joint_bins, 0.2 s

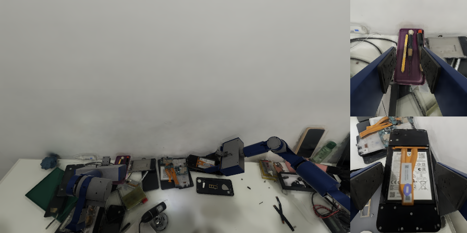R joints -57 63 53 -64 81 61 -70, 569 -161 57, 19 67 -71, 96 -28 -1, 70. L joints -75 -117 118 -120 42 75 -11, 521 268 98, 65 4 -76, 6 -100 0, 34. Torso joints 600. Base. Camera 116 1 748, 75 0 -66, 0 -100 0

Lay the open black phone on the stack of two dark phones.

128 130 129 132 128 128 124 174 128 128 128 128 128 128 128 101 128 128 128 128
